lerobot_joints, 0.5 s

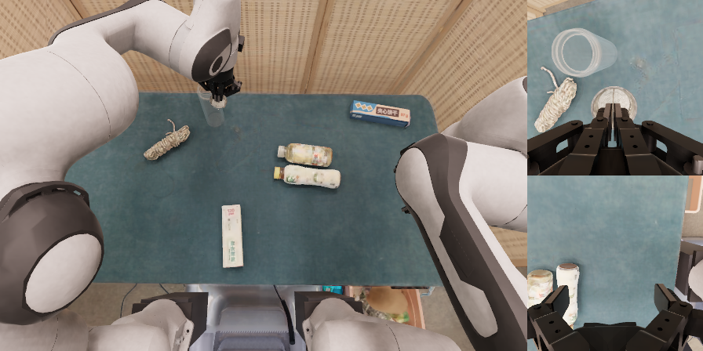R joints -6 -40 -10 -152 -7 111 33, 315 -353 313, -2 1 -100, -100 -1 2, 85. L joints 3 19 -23 -102 19 119 -61, 615 85 246, 6 14 -99, -21 -96 -15, 2. Camera 139 -32 877, 35 -2 -94, -1 -100 2
{"right_j1.pos": -6.2, "right_j2.pos": -40.1, "right_j3.pos": -10.5, "right_j4.pos": -151.7, "right_j5.pos": -6.8, "right_j6.pos": 110.6, "right_j7.pos": 32.8, "right_grip.pos": 100, "left_j1.pos": 2.8, "left_j2.pos": 18.9, "left_j3.pos": -23.1, "left_j4.pos": -102.5, "left_j5.pos": 18.6, "left_j6.pos": 118.9, "left_j7.pos": -60.7, "left_grip.pos": 3}

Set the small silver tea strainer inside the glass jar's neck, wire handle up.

{"right_j1.pos": -6.2, "right_j2.pos": -40.1, "right_j3.pos": -10.5, "right_j4.pos": -151.7, "right_j5.pos": -6.8, "right_j6.pos": 110.6, "right_j7.pos": 32.8, "right_grip.pos": 100, "left_j1.pos": 2.6, "left_j2.pos": 26.4, "left_j3.pos": -21.1, "left_j4.pos": -90.5, "left_j5.pos": 20.5, "left_j6.pos": 113.4, "left_j7.pos": -56.0, "left_grip.pos": 0}
